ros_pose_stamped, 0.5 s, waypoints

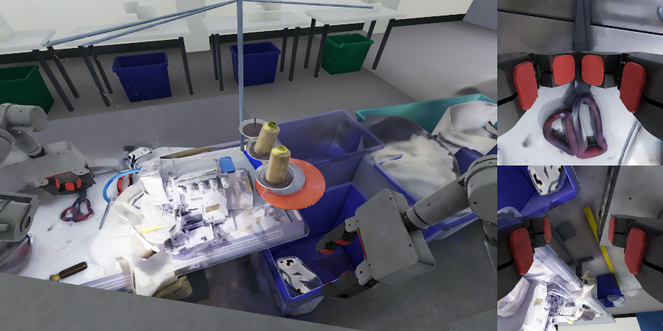R 432 -180 86, -2 37 -93, -100 -4 1, 106. L 654 773 15, 26 17 -95, 51 -86 -2, 1. Base. Head 8 45. Camera 134 7 774, 70 9 -71, 14 -99 1
right_pose: {position: {x: 0.4324, y: -0.1805, z: 0.0858}, orientation: {x: -0.709, y: 0.679, z: 0.140, w: 0.128}}
right_gripper: {position: 0.1059}
left_pose: {position: {x: 0.6540, y: 0.7727, z: 0.0149}, orientation: {x: -0.953, y: -0.259, z: -0.147, w: 0.049}}
left_gripper: {position: 0.0014}
base: {forward: 0.0000, left: 0.0000, turn_left: 0.000}
head: {pan: 0.141, tilt: 0.784}

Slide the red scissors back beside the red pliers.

right_pose: {position: {x: 0.4327, y: -0.1800, z: 0.0861}, orientation: {x: -0.707, y: 0.683, z: 0.136, w: 0.126}}
right_gripper: {position: 0.1057}
left_pose: {position: {x: 0.6558, y: 0.7745, z: 0.0064}, orientation: {x: -0.955, y: -0.255, z: -0.144, w: 0.048}}
left_gripper: {position: 0.0000}
head: {pan: 0.137, tilt: 0.781}
